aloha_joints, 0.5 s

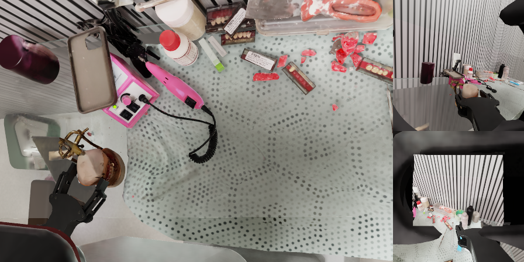R joints -22 99 -27 -99 -87 -101 118, 241 -426 234, 76 29 -58, 37 -93 1, 66. L joints 47 -117 92 47 43 86 -39, 138 226 60, 90 -37 -21, -35 -92 16, 65. Camera 158 -200 727, 9 32 -94, 4 -95 -32
[0.821, -2.038, 1.611, 0.827, 0.745, 1.501, -0.684, 0.99, -0.384, 1.723, -0.474, -1.720, -1.521, -1.764, 2.056, 1.00]

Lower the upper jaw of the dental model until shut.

[0.824, -1.974, 1.588, 0.680, 0.718, 1.651, -0.628, 1.00, -0.384, 1.723, -0.474, -1.720, -1.521, -1.764, 2.056, 1.00]
